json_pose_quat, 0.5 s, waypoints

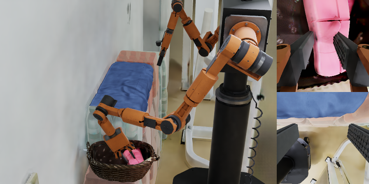R 379 -409 293, 26 1 -96, -1 -100 -1, 72. L 443 187 74, -31 -36 -88, -83 -34 44, 31. Camera 154 1774 1264, 14 -87 -47, -99 -16 0
{"right": {"position": [0.379, -0.409, 0.293], "rotation": [0.006, -0.991, 0.008, -0.132], "gripper": 0.072}, "left": {"position": [0.443, 0.187, 0.074], "rotation": [0.243, 0.817, -0.521, -0.037], "gripper": 0.031}}

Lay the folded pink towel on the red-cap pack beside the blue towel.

{"right": {"position": [0.377, -0.410, 0.292], "rotation": [0.005, -0.991, 0.009, -0.132]}, "left": {"position": [0.469, 0.183, 0.258], "rotation": [0.242, 0.836, -0.492, -0.029], "gripper": 0.000}}
